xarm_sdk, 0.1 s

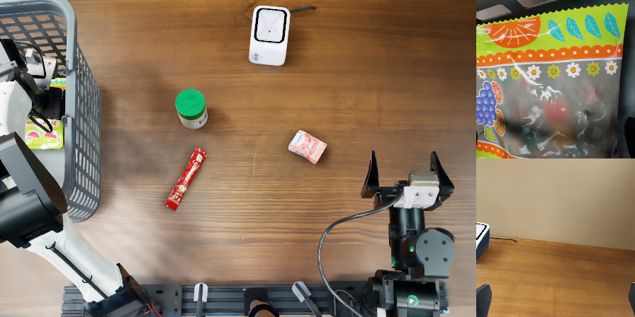R 244 -272 200, 100 -8 1, -8 -98 17, 101. L 429 473 64, 30 24 -92, -7 -96 -28, 99. Camera 30 29 904, 30 0 -95, -2 -100 -1
right.set_servo_cartesian([244.4, -271.7, 200.1, 88.1, -80.5, 87.2])
right.set_gripper_position(850)
left.set_servo_cartesian([428.6, 472.5, 63.8, -163.2, -15.9, -8.8])
left.set_gripper_position(832)

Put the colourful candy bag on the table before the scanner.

right.set_servo_cartesian([244.4, -271.8, 200.3, 87.8, -80.5, 87.4])
left.set_servo_cartesian([426.8, 470.5, 58.0, -163.7, -15.7, -7.8])
left.set_gripper_position(836)
